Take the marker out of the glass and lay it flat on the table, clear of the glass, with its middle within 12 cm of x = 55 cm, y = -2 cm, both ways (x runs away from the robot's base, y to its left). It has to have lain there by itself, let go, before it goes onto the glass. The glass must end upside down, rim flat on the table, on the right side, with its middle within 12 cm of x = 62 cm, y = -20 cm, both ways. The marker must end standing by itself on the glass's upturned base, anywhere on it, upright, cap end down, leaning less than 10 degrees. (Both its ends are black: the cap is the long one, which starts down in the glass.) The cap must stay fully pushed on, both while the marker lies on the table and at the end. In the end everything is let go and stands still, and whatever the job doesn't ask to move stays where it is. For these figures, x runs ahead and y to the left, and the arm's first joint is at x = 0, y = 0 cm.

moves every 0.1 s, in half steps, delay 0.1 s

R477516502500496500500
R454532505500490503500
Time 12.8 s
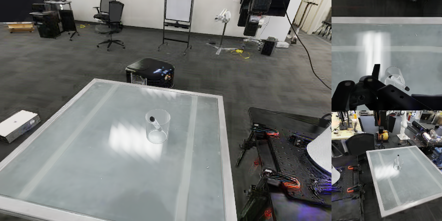C537 R543526358501600498482498402088e659446336

R427552506500472506500
R410566508500454506500
R405570507499440507500
R407566511501432508500
R410560510499426510500
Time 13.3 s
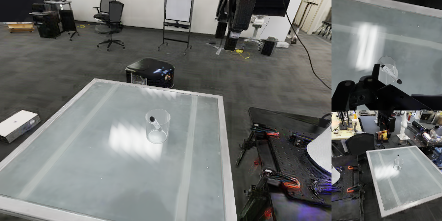C537 R532535358497600498504498400088e650443339

R412554512498424512500
R411552509498422512500
R410552508495422512500
R410554505494422510500
R408556504492424509500
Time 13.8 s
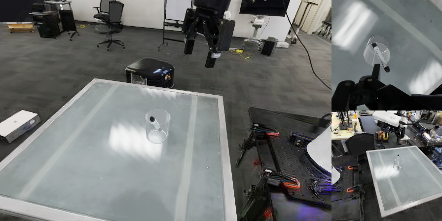C537 R519546360491599494550499413088e636441344

R408560504492424509500
R408562504492424509500
R407568502491424508500
R407574502491426508500
R408584501492438506500
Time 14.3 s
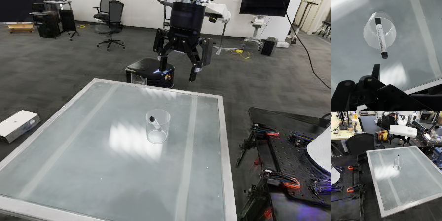C537 R507557360491598484584499446088e618442346

R412594499495452506500
R429586498497470503500
R445574493497482503500
R460544495497490503500
R468518494499494504500
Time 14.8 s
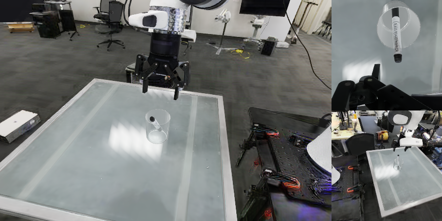C537 R498573359495598480595498468088e601447347

R474500497
R479492498
R481492497
R484494497
R487496497
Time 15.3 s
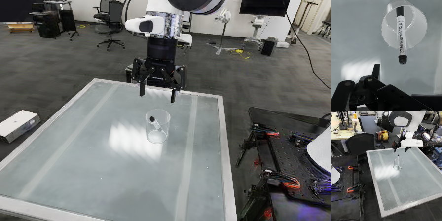C537 R496574359494598480595499469088e598449347

R490500497
R493502499
R497504500
R499504502
hold
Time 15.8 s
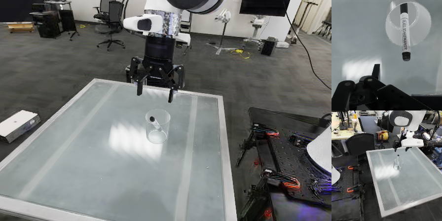C537 R494574359493598479595500470088e597449347

hold
hold
hold
hold
R500520497500500500460
R500542494500500500460
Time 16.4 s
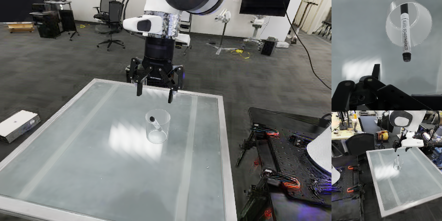C537 R494574359493598479595500470087e597449347

R501562490500500500460
R502576488500500500465
R503570490501500498475
R505560491501500498485
R505540494500500500495
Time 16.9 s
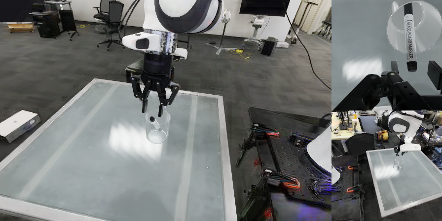C537 R493585357493598479595500469043e591452346

R502528494
R504514495
R504506498
R506500500
R504498501
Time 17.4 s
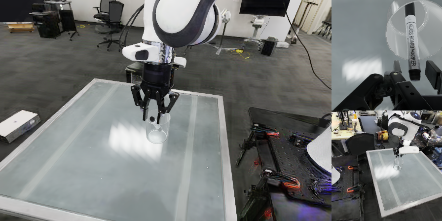C537 R493589356493598479595500469040e588454346

R504498501
R506498500
R507498501
R507498501
R507498501
R507498501
R506498500
R504496498
R504496498
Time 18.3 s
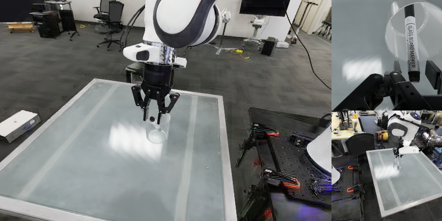C537 R493590356493598479595500469040e588454346

R501496498
hold
hold
hold
hold
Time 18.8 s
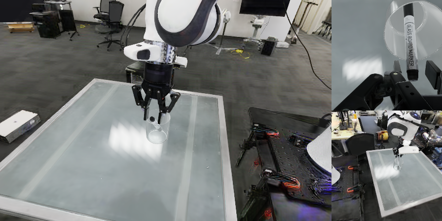C537 R493589356493598479595500470040e589454346

hold
R500500500500500500460
R500500500500500500460
R500500500500500500463
R500500500500500500474
R500500500500500500483
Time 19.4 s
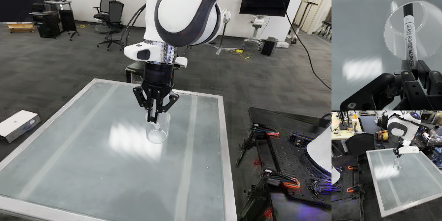C537 R494589356493598479595500470016e589454346

R500500500500500500486
R500500500500500500486
R500500500500500500486
R501482496
R501462490
R497420479
R496386468
R501350456505500494490
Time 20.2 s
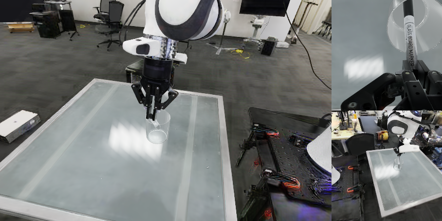C537 R492584355491597479595502470015e592452346

R500328448509502492490
R532390441527504486490
R561460437544506482490
R581536445558508475490
R587582453566508472490
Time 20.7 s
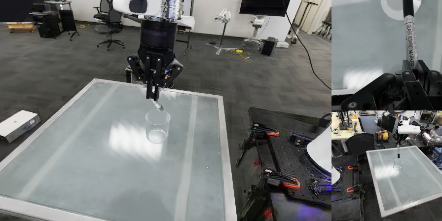C537 R495563345495600491595502470015e604446343

R575602469570508473490
R562606482572510474490
R543610492573510475490
R529614496576510475490
R513622500575510477490
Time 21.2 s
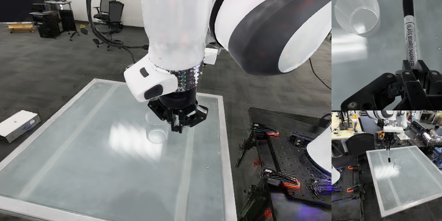C537 R512581337512594531595498468015e598449335

R497630503573510478490
R484632507557508485490
R475628511542506491490
R470602517529504496490
R469572521521502500490
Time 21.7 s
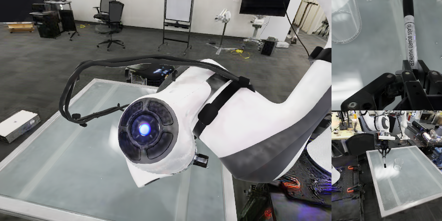C537 R517605335525578557593496464015e579464323

R469542518516502503490
R469524515515502504490
R470510514513500506490
R473504514513500506490
R476502513512500505490
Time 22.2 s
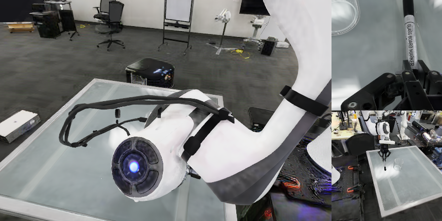C537 R516613335527576559593496463015e573471321

R477502515512500505490
R477502515512500505490
R478502513512500505490
R483502511510500503490
R489502509509500502490
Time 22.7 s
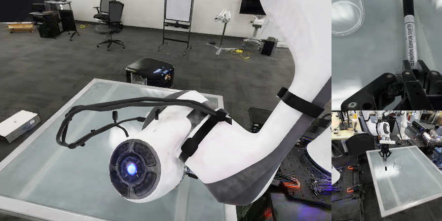C537 R514613336525575561593498463015e572472320

R495502506
hold
hold
hold
hold
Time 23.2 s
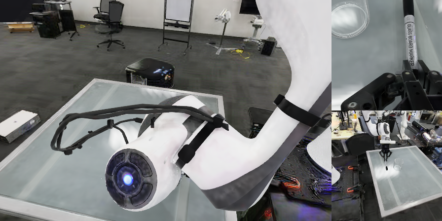C537 R513613337525573564593500463015e571473319

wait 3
R501502498498500499540
R501502498498500499540
R501502498497500500540
R503502497497500500540
R498476487497500500540
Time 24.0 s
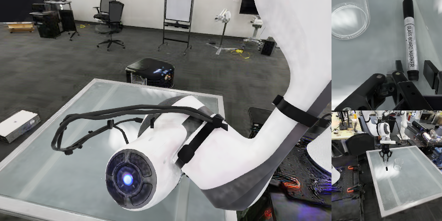C537 R513613338525573564593500463039e571473319

R494448479496500502540
R487412478481498507534
R484378479467496511525
R488372498447494516516
R499380520434492520507
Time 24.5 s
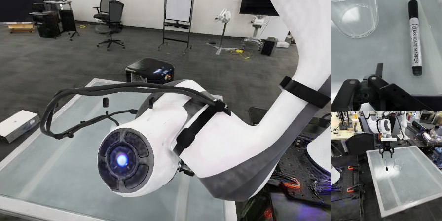C537 R508606335521578559594502465085e575468322

R508402546427492522500
R518420560424490522500
R521440562424488522500
R519450561425488523500
R513458558427486525500
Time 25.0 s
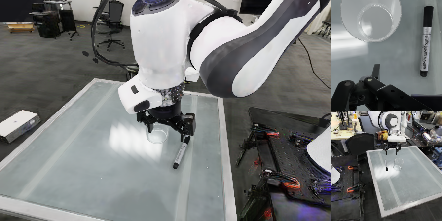C537 R504592345508598519595499468088e590453339

R508462559428486526500
R502462559430486524500
R498462561430486527500
R495462561430486524500
R488460558428486523500
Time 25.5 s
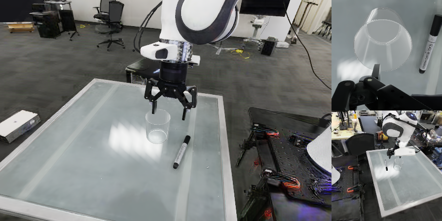C537 R506588359495597474596498472088e596450352

R474462562428486523500
R462468570428486523500
R452488572442488519500
R445506571455490517500
R448520534470492514500
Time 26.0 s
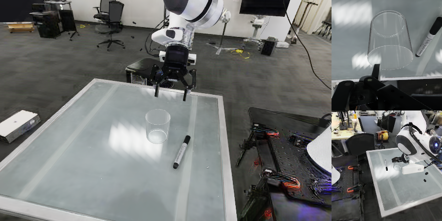C537 R505584375488578439597497478088e592456366

R453526497481492510500
R464512477488492508500
R472494474491494508500
R477480481494496508500
R482474487495496509500
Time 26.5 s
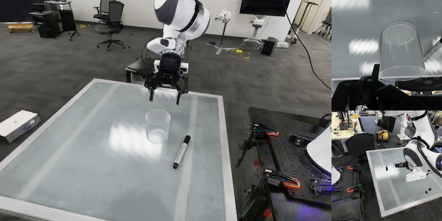C537 R501591377489573432598497480088e585464374

R483474489495496509500
R486476488494496508500
R489480488495498506500
R494486492
R498492496
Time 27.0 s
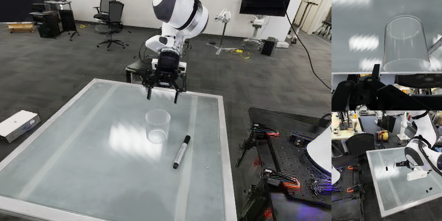C537 R499589376487571431598499481088e585464374

R503494497
R503496500
R503496500
R503498500
R503500500
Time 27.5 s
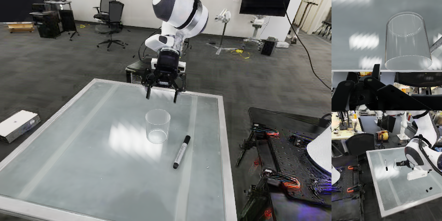C537 R498588376487570430598500481088e585464374

R506500500
R506500500
R506500500
R506502500
R504500498
R503500500
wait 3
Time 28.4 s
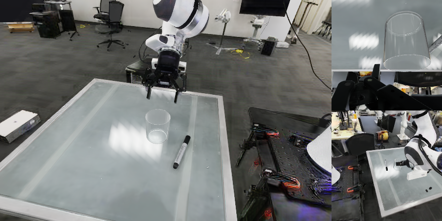C537 R499588376487570430598500481088e585464373

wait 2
R498510493
R496518483
R493534468
R488546456
R483560446
R481568442
R480566449
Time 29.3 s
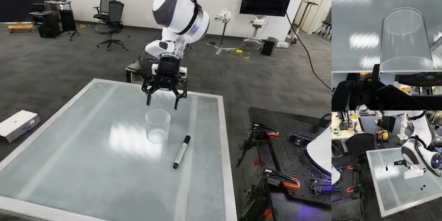C537 R499592369487570430598499481088e584464373

R482562459
R485550471
R486540480
R486530488
R487522494
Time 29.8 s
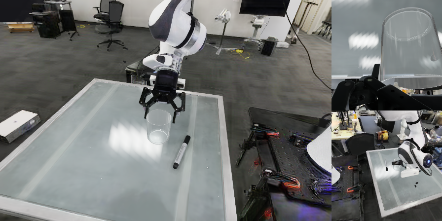C537 R498599362487570430598498481088e581467372

R487518497
R487516500
R488516498
R488516498
R491512498
